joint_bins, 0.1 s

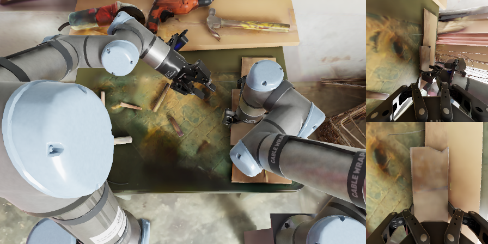R joints -47 -92 -141 -37 90 49, 349 -166 17, -1 0 -100, -11 -99 0, 85. L joints -92 -105 -114 -77 41 19, 418 -44 137, -31 -75 -58, 0 -61 79, 51. Camera 12 -6 839, 40 4 -92, 1 -100 -4

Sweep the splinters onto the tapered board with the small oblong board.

124 131 127 131 134 124 131 127 127 127 131 127 126 117
